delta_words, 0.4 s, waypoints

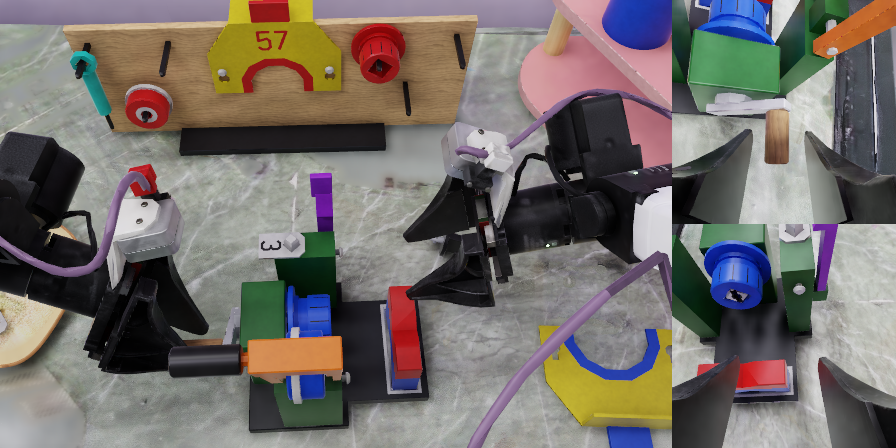R 75 571 296, -95 30 -3, -1 7 100, 63. L -138 565 211, 88 45 -13, 4 -35 -94, 44. Camera 706, -1 86 51, 100 1 0

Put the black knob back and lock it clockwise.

R right 57 down 32 away 77 tipaway 6 cw 11 tipright 4 close 1 L right 0 open 1
